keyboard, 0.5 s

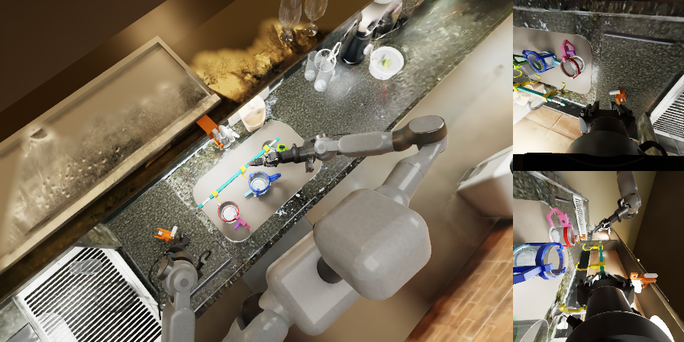R -27 1063 349, -98 -1 -21, 1 -100 1, 12. L -281 1091 81, -21 86 46, -61 25 -75, 34. Camera 1272, 0 96 29, 100 0 0

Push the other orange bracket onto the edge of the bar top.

R> x12 L> a37 f27 s4 k1 q10 j10
